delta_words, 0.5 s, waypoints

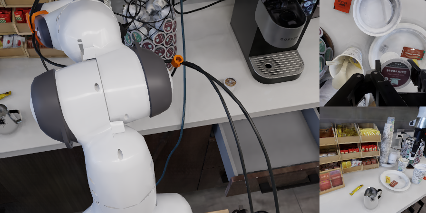R -213 886 764, 0 100 2, -78 1 -62, 44. Camera 1107, 0 83 55, 100 0 0

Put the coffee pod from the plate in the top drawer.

R right 203 down 27 near 71 tipnear 1 cw 15 close 41
